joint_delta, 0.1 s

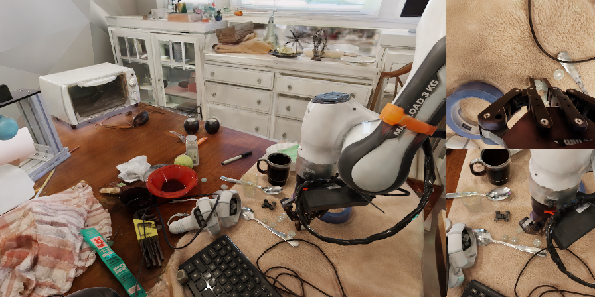R joints 3 14 0 -149 -3 164 55, 435 30 20, 1 0 -100, 76 64 1, 18. Camera 362 541 538, 45 -73 -52, -85 -52 0

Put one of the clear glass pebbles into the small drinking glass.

R504480497503498473505482
